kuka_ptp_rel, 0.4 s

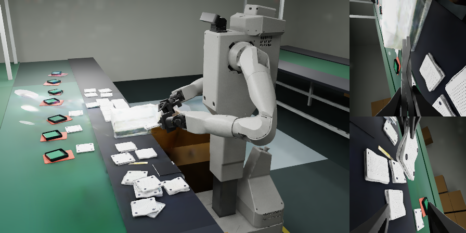R joints 39 -42 0 130 35 14 13, 369 -173 176, 70 68 -22, 44 -17 88, 44. L joints 29 55 -66 -121 -40 -5 14, 428 -21 175, 35 -86 -36, -20 31 -93, 13. Camera 972 1695 876, -33 -88 -34, -94 35 0

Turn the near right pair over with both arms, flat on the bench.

R: PTP_REL {A1 -0.77, A2 3.91, A3 3.77, A4 -5.95, A5 7.94, A6 10.82, A7 -13.49}
R: GRIP(45.7)
L: PTP_REL {A1 -4.03, A2 -1.07, A3 4.53, A4 -0.07, A5 24.92, A6 6.58, A7 3.42}
L: GRIP(0.0)
